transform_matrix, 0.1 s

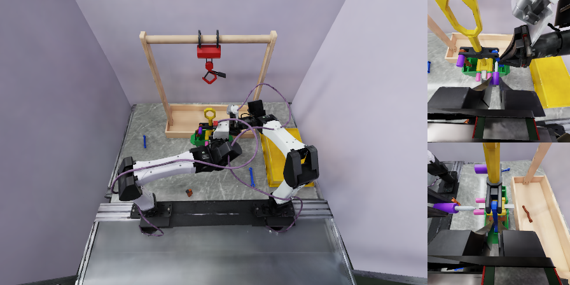R 336 -58 230, 5 94 -34, 100 -6 0, 9. L 251 -35 285, 94 -9 -33, -7 -100 6, 15. Camera -184 0 968, 53 -1 -85, -1 -100 0
right matrix: 0.020 0.998 0.053 0.336 0.338 -0.056 0.939 -0.058 0.941 -0.001 -0.339 0.230; gripper: 0.009
left matrix: 0.331 -0.072 0.941 0.251 0.031 -0.996 -0.088 -0.035 0.943 0.059 -0.328 0.285; gripper: 0.015

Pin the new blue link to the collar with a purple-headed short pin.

right matrix: 0.014 0.999 0.045 0.334 0.336 -0.047 0.941 -0.057 0.942 0.002 -0.336 0.233; gripper: 0.000
left matrix: 0.322 -0.056 0.945 0.254 0.015 -0.998 -0.064 -0.034 0.947 0.034 -0.320 0.284; gripper: 0.000
